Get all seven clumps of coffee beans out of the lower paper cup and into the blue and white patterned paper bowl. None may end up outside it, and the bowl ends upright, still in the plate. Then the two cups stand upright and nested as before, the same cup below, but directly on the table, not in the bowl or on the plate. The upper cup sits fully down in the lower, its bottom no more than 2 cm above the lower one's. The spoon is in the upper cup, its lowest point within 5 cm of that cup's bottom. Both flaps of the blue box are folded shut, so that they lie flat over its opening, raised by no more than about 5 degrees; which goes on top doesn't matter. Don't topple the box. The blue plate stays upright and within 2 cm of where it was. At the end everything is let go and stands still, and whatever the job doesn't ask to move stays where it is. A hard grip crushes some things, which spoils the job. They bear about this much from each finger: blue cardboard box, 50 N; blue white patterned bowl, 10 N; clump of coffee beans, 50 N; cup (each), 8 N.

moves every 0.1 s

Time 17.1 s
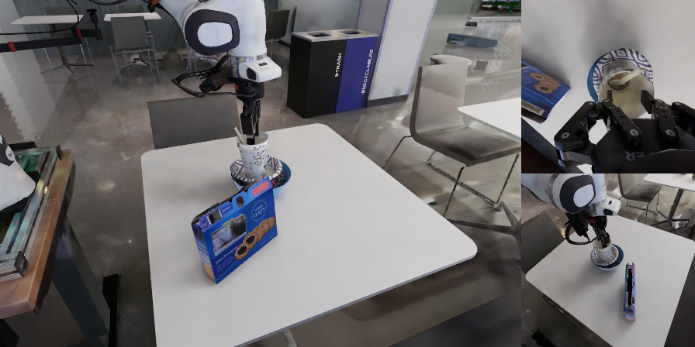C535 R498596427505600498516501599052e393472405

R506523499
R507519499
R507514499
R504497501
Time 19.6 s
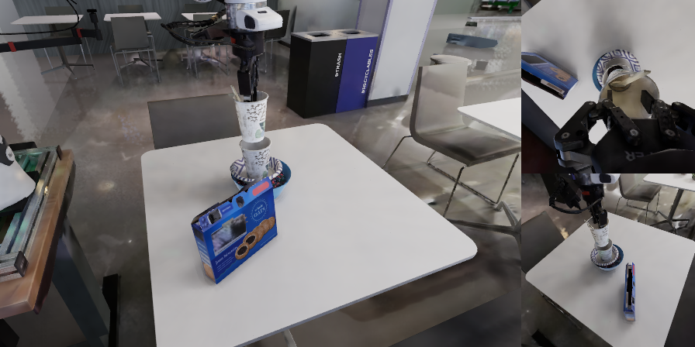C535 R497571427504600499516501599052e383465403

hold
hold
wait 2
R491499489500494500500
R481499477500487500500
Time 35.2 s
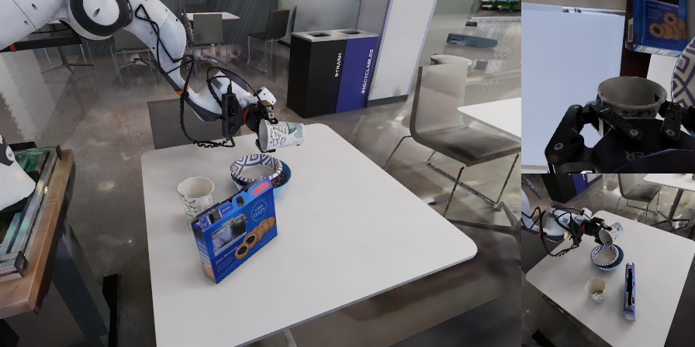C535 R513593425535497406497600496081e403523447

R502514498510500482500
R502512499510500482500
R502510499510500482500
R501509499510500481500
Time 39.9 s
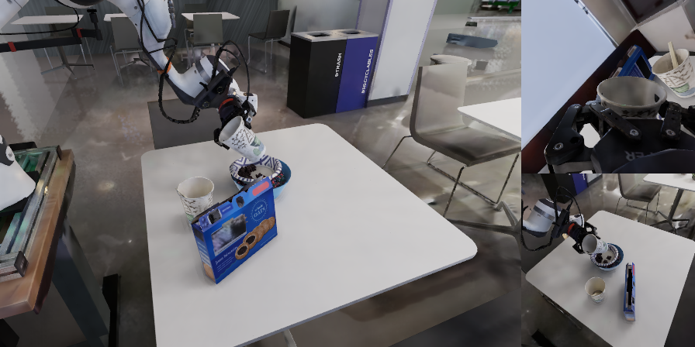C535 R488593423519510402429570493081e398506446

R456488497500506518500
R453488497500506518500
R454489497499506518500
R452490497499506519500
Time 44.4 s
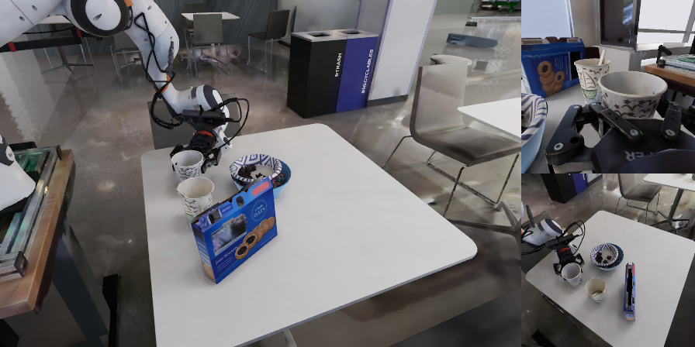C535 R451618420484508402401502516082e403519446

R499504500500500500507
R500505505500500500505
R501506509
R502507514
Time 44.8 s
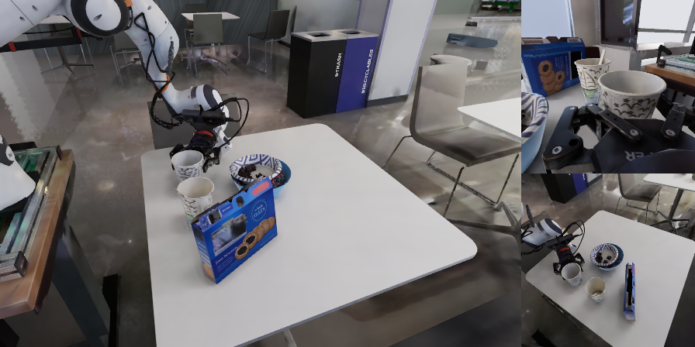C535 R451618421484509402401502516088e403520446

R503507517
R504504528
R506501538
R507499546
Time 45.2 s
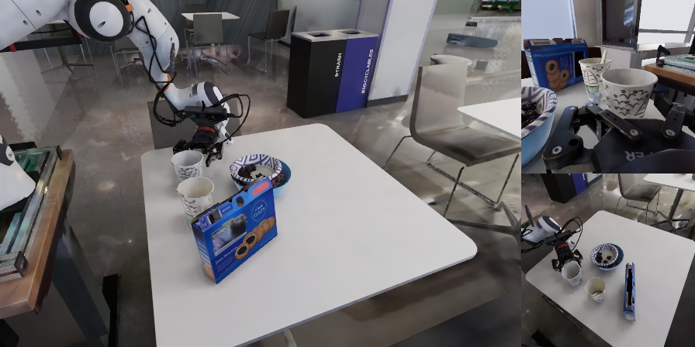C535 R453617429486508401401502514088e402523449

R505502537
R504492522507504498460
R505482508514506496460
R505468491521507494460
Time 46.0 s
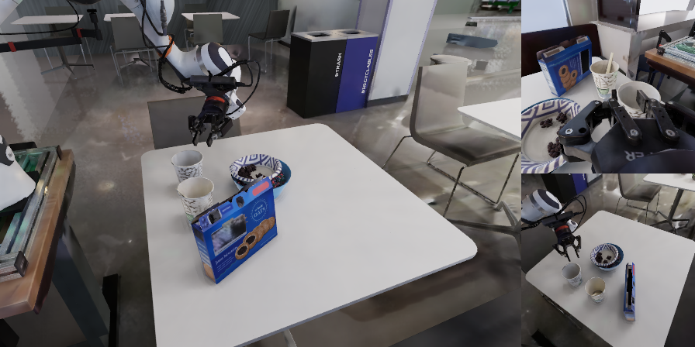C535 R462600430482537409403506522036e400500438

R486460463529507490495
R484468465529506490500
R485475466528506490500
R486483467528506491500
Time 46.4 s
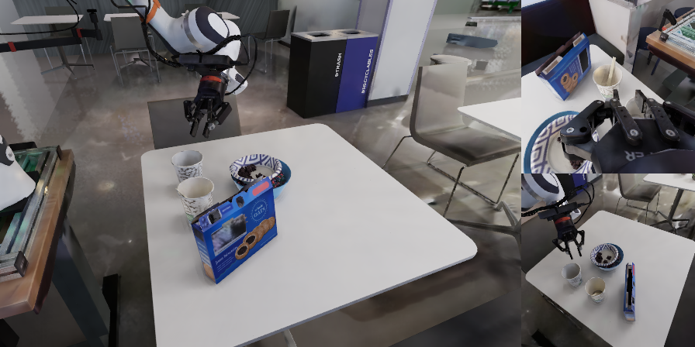C535 R463590422482559421404508528033e393479424

R488489468529506491500
R490496469529505491500
R492501470529505491500
R493508471528505491500
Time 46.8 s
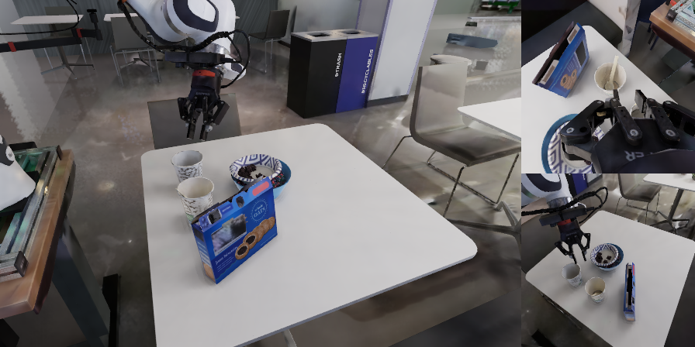C535 R463588411485580443407507536033e383466410

R494513471528506491500
R495519472528506490500
R497523472528506490500
R497523474526506491500
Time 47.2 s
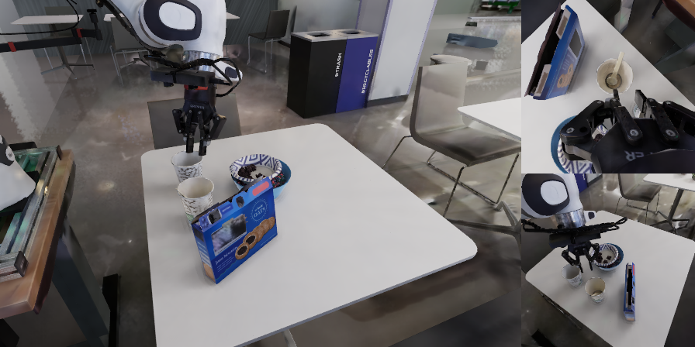C535 R464592403489592463409505541033e377462402

R498521477523506491500
R499516482520505492500
R499509490514504494500
R499506492512503494500
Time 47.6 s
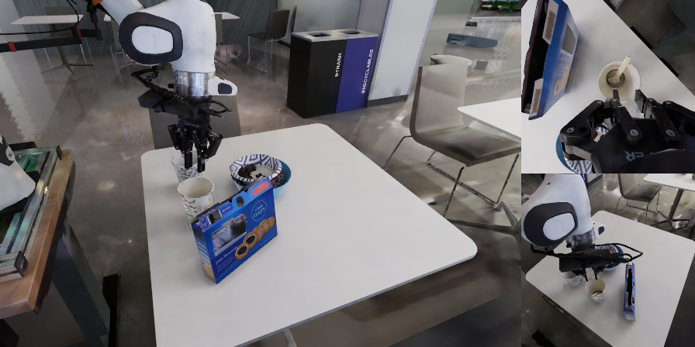C535 R464599396493598484411501545033e376461397

R500505494510503495500
R501505493510503495500
R501504491509503495500
R502504490508504495500
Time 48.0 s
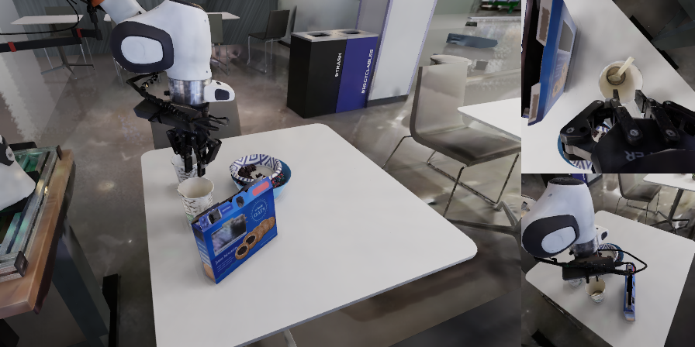C535 R464601395495600492411500546033e376461396

R502504490508504495500
R502505491508504495500
R502504492507503496500
R501503494505503497500
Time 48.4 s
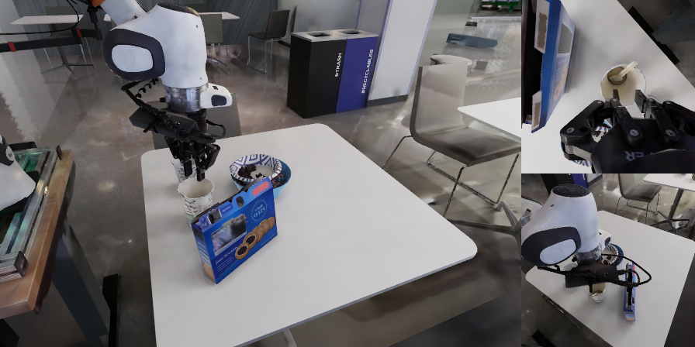C535 R464602393497600498412499547033e376461395

R502502496503502497500
R502501498502502497500
R502501499502502497500
R502501499502503497500
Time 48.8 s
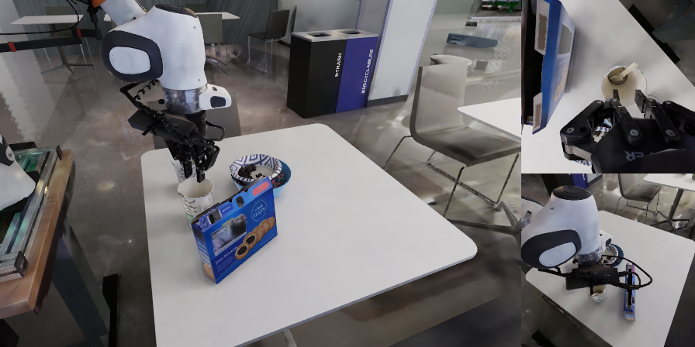C535 R464603393498600499412499548033e376461394

R501501498501502498500
R501500498
hold
hold
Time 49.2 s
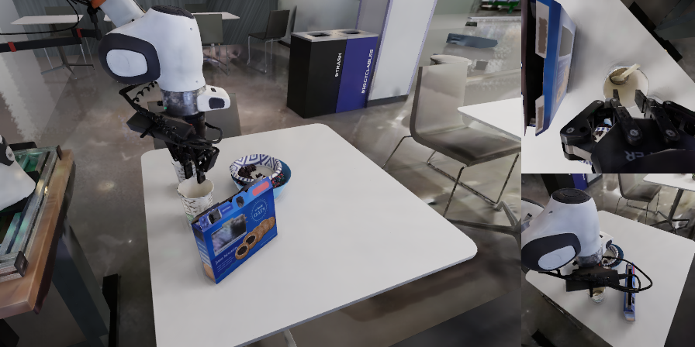C535 R464603392500600500413500549033e376461394

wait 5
R497507501
R495513502
R494518503500500501500
R494520503
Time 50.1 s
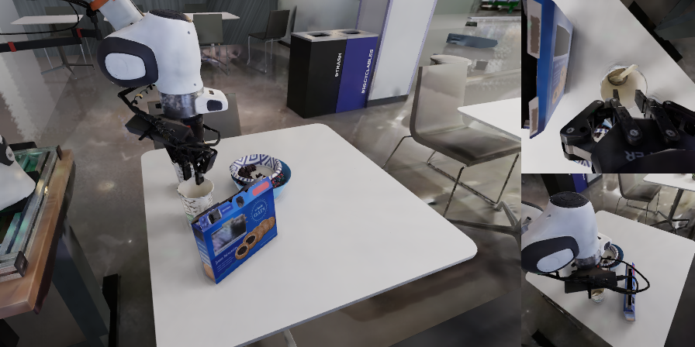C535 R463605393500600500413500548033e376461394

R496519503
R498517503
R499514502
R502512501
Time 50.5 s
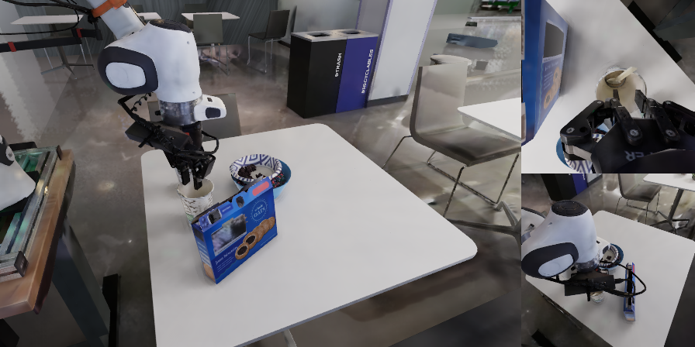C535 R462609393499600500412499548033e378462394

R504512499
R506512498
R506510498
R506508498
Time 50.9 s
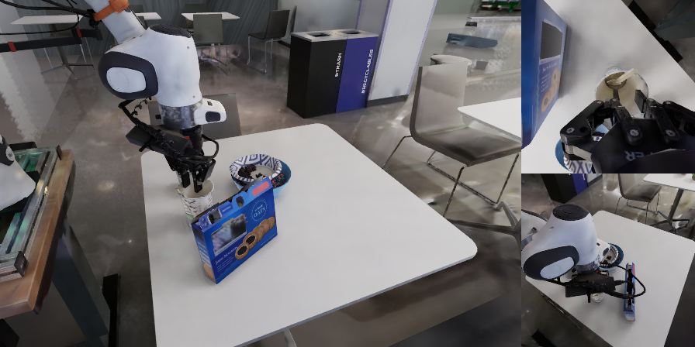C535 R462611393499600500413499548033e380463394

R506506499
R506504499
R506504500
R504503500
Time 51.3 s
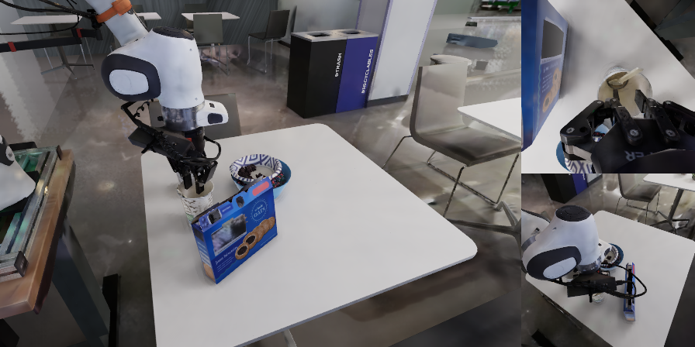C535 R463611393499600500413499549033e381463394

R502502500
hold
hold
hold
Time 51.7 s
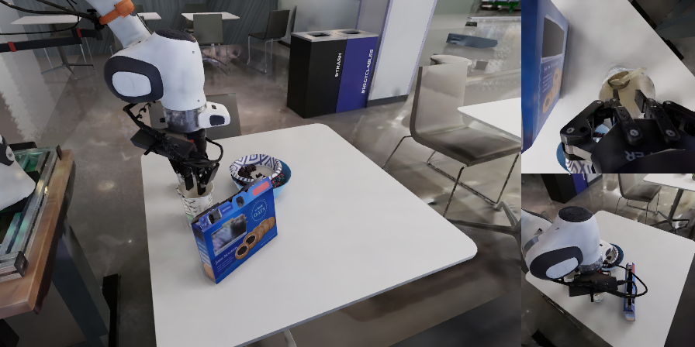C535 R463612393499600500413499549033e382464394

hold
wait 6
R499499500500500500519
R499499500500500500519
R499499500500500500516
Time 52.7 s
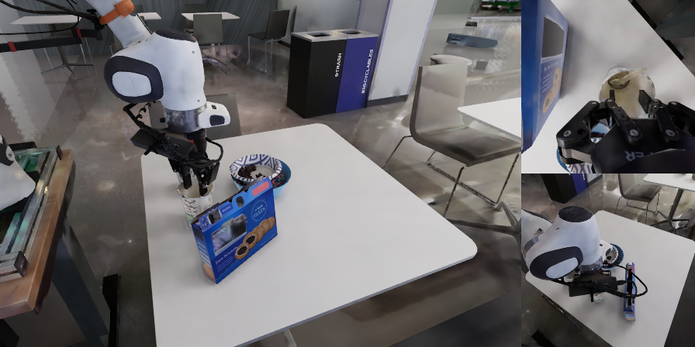C535 R463612393499600500413499549048e382464394

R499499500500500500507
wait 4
R498500500
R498500500
R498500500
R500505500
R502510499
R503516499
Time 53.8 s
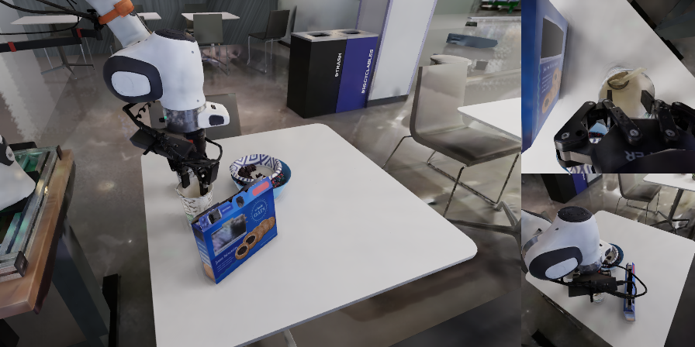C535 R463612393499600500413499549052e382464394

R503522500
R504521500
R506518500
R501502500
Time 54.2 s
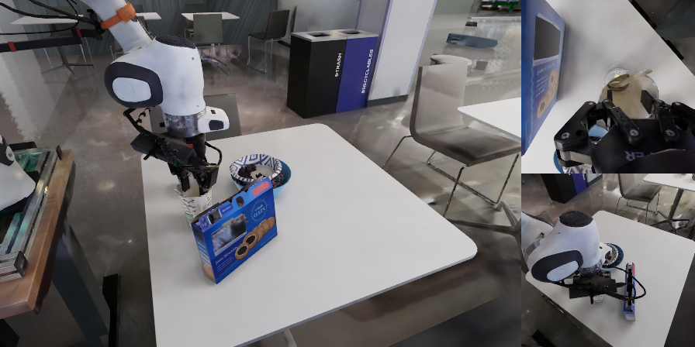C535 R463615393499600500413499549052e384465394

R496490500500500501500
R494469503500508501500
R494449506500516501500
R496433510499523499500
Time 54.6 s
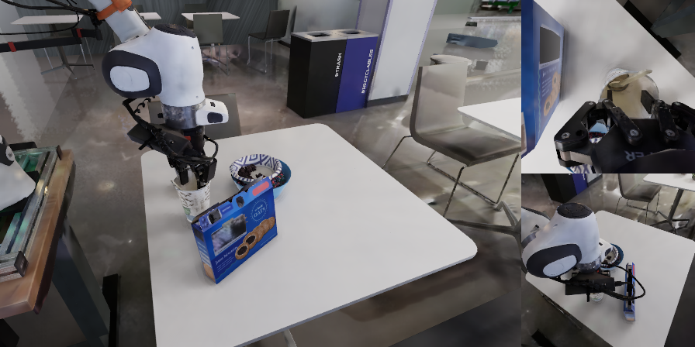C535 R462608393497600500417498556052e378462394

R498425512499526498500
R494432518499526499500
R490442522499526499500
R485459527499526500500
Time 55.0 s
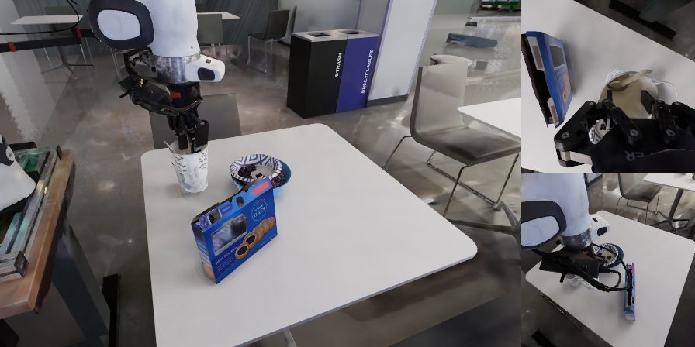C535 R462589398499600501432499573052e365457395

R483472530498527501500
R482485536498528501500
R483492540498528501500
R486498541499526499500
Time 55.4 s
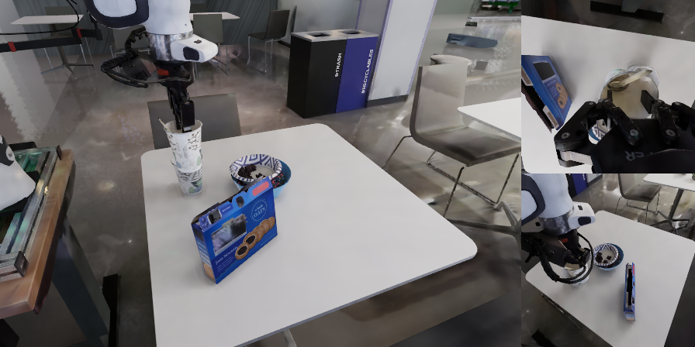C535 R457582410498600501457498590052e356455396

R490501537499523499500
R493502532499520498500
R498502522499514498500
R500503518500512498500
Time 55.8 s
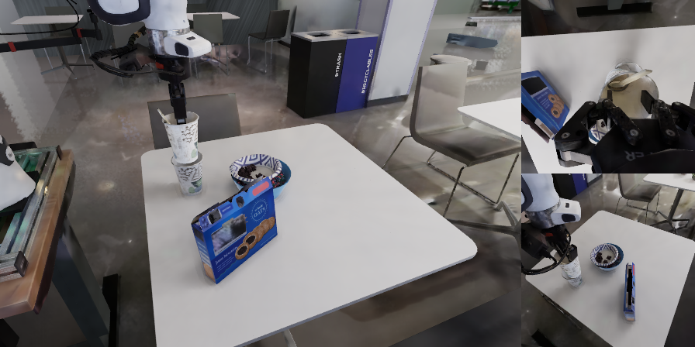C535 R453582420498600500473499596052e355454398

R500503515500511498500
R500503514500510498500
R500503514499509498500
R501503513499508498500
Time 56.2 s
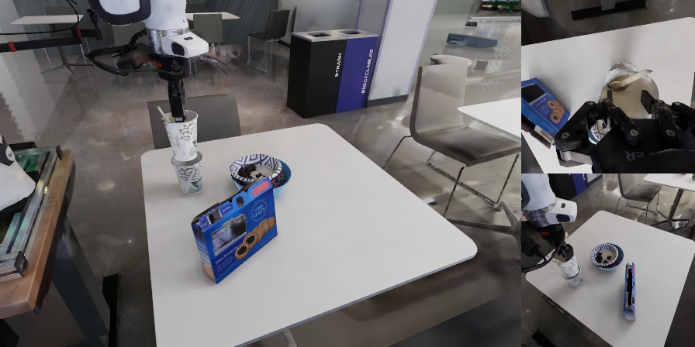C535 R452582423498600500482499598052e354454398

R501503513499508498500
R502503512499507498500
R502503511499507499500
R503503508499505499500
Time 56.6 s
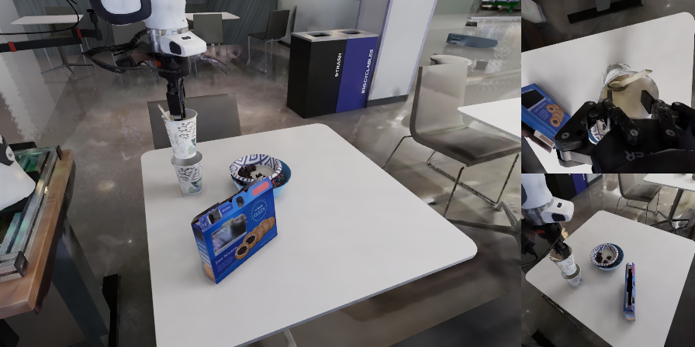C535 R451583426498600500488499599052e354454399

R504503505500503499500
R504503503
R504503503
R504503503
R504503503
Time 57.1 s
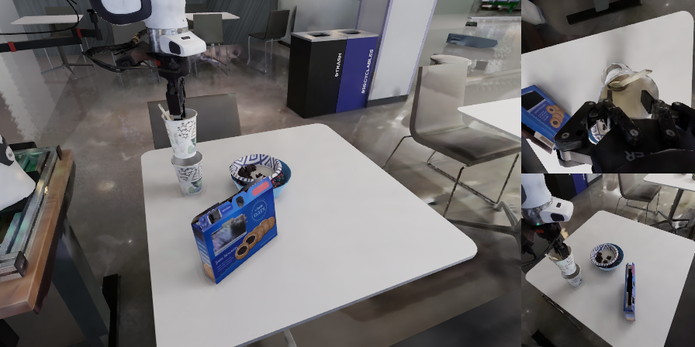C535 R451583426498600500489499599052e354454399

R504503503
R504503502
R503503501
R502502500
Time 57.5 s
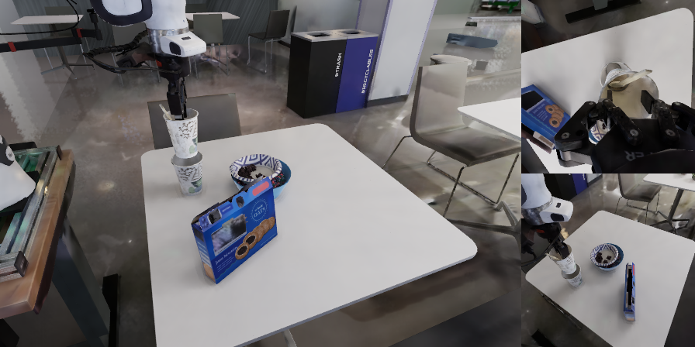C535 R452583427499600501490499600052e355454399

R502501499
R502500499
R502499498
R502499498
R502499499
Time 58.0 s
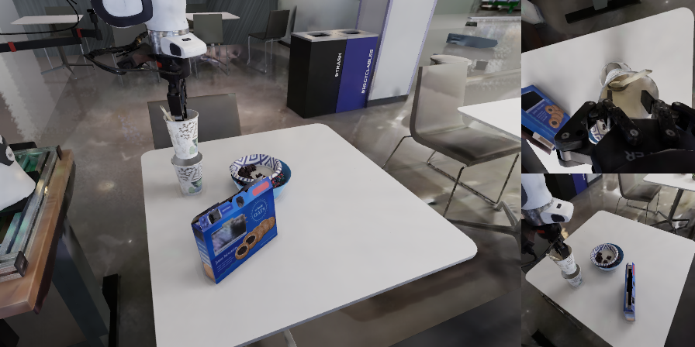C535 R452584427499600501490499600052e355454399

R502499499
hold
hold
hold
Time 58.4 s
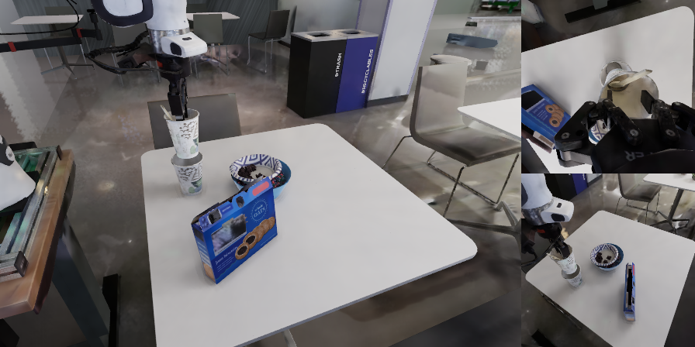C535 R452583427499600501490499600052e356455399

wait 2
R500510497
R500520496
R501532496
R500541497
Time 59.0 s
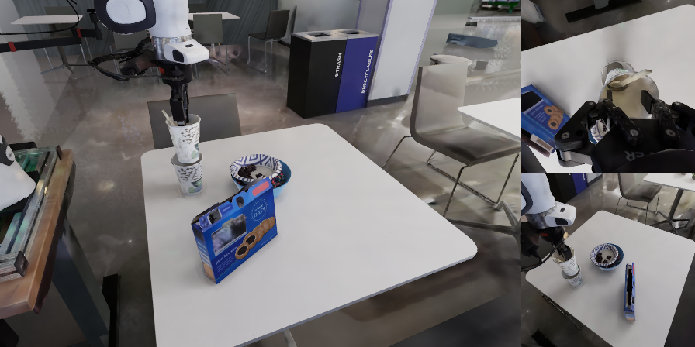C535 R453588426499600500490500599052e359455400

R498546498
R498547499
R498534499
R498529499
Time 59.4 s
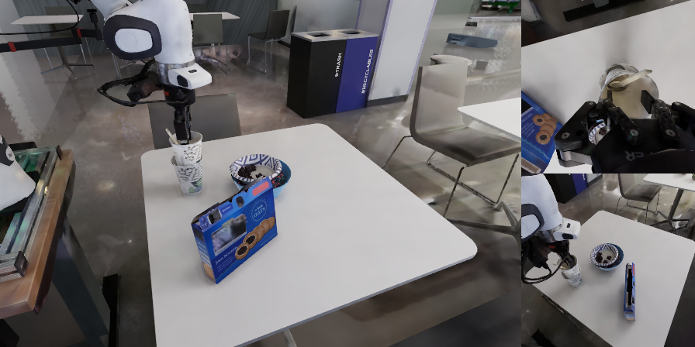C535 R453601426498600500489499599052e368458401

R499525499
R499522498
R498519498
R498517497
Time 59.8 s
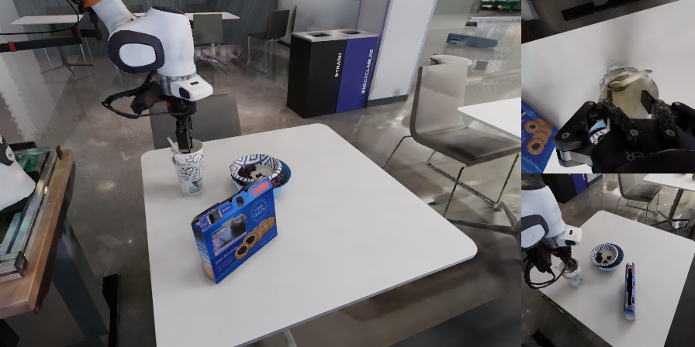C535 R453607427498600501489499599052e374460402

R498514497
R499512497
R499511497
R499508497
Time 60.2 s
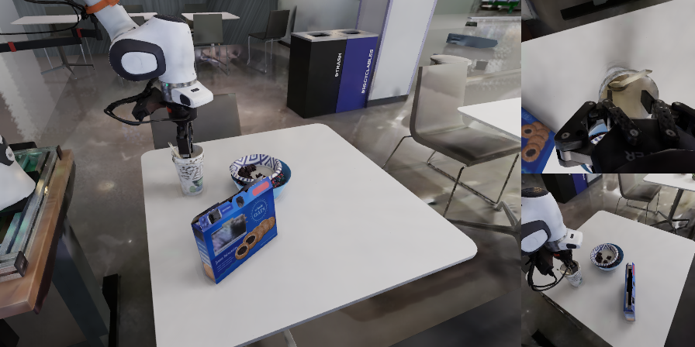C535 R452611427498600501489499599052e376461402

R499508496
R500508496
R500507496
R499506496499501499489
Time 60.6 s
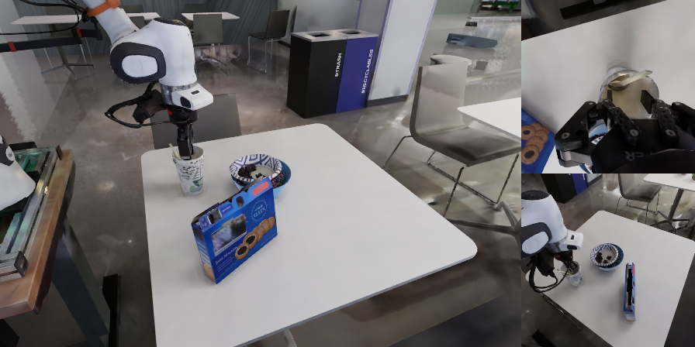C535 R453612427499600501489499599051e378462402

R498506497499501499489
R498506497499501499491
R498504497
R499502497
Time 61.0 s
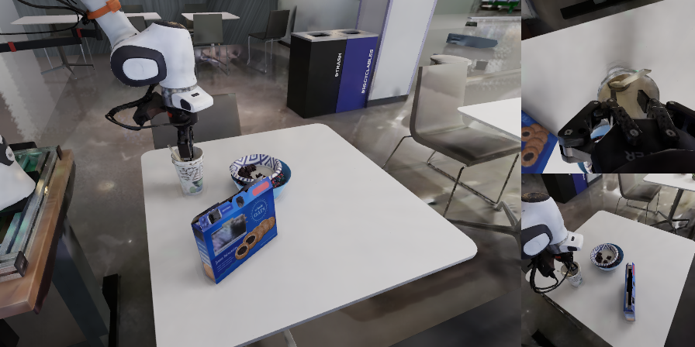C535 R453613426499600500489500599041e379463402

R500500500500500500500
R500500500
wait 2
R500490501
R500480501
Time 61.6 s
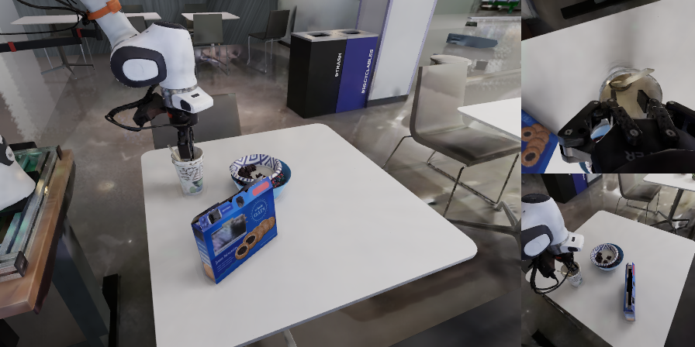C535 R453613426499600500490500599041e378462402

R501457498500501500460
R501437494500502500460
R505440481500507499462
R508452469500512498472
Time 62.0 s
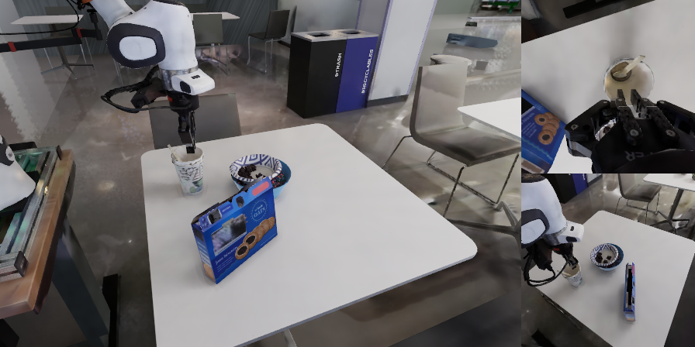C535 R456603425501600499492501600019e371459401

R509469459500515498481
R504485467500512500490
R504491466500513500500
R506492465499514500500
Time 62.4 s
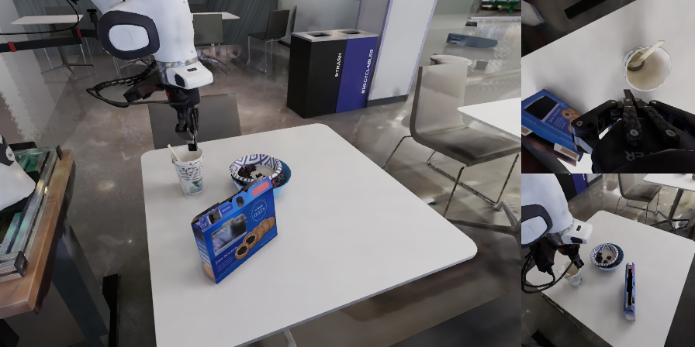C535 R460596413504600499507501600000e367457398

R511489460499517499500
R509489468499513499500
R512488466499513499500
R513488465499514498500
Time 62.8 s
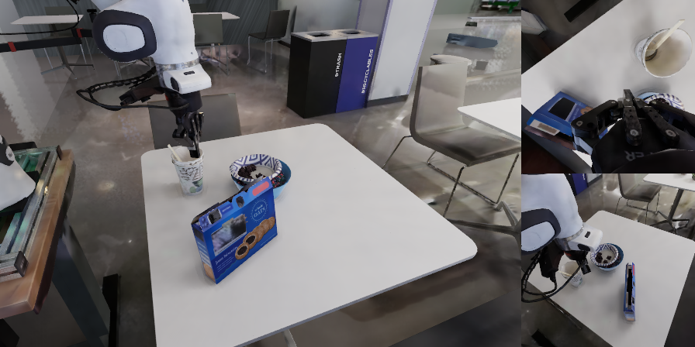C535 R464594402506600497521501598000e367457396

R515488459499516498500
R512490468499512499500
R513491466499512499500
R515491465499514498500
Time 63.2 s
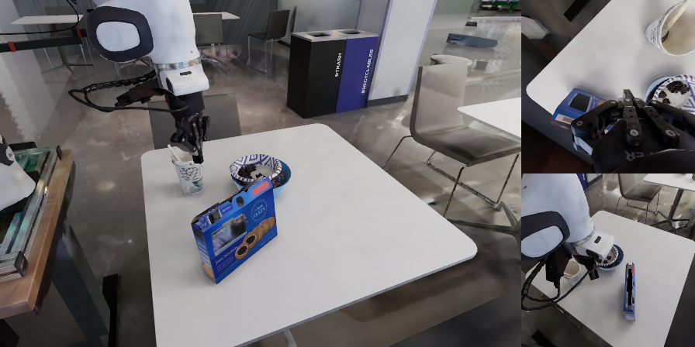C535 R468591392509600496535501594000e367457394

R517491459498516498500
R514494467498512499500
R515495466499513499500
R516495465499514499500
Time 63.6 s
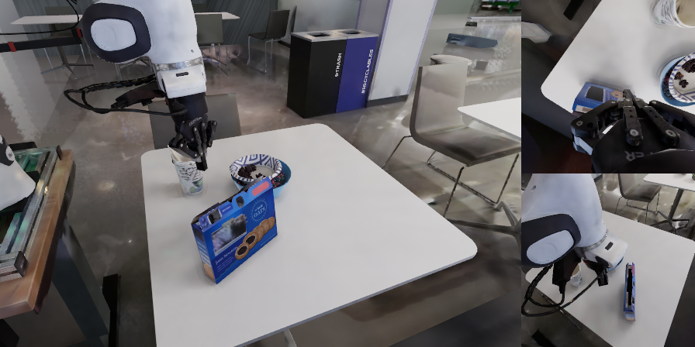C535 R472589381511599493547501588000e368458393

R519494459499516498500
R515495467499512499500
R516495466499513499500
R517495466499513499500
